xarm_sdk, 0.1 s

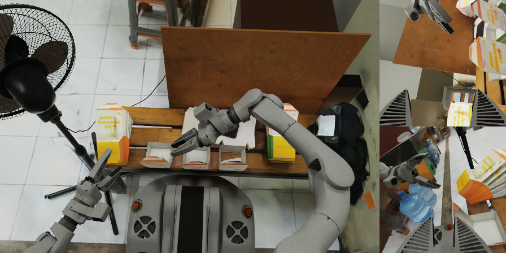R 434 69 251, -30 80 -53, 90 5 -44, 38. L 378 280 255, 90 -43 -9, -15 -12 -98, 118. Camera -17 -9 1348, 44 2 -90, 5 -100 0
right.set_servo_cartesian([434.3, 68.7, 251.2, -140.0, -46.7, 61.7])
right.set_gripper_position(270)
left.set_servo_cartesian([378.2, 280.4, 255.3, -95.1, -9.7, -114.4])
left.set_gripper_position(835)

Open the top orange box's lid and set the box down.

right.set_servo_cartesian([435.3, 65.5, 257.0, -140.0, -46.8, 61.6])
right.set_gripper_position(281)
left.set_servo_cartesian([378.1, 280.2, 255.2, -95.1, -9.6, -114.4])
left.set_gripper_position(848)
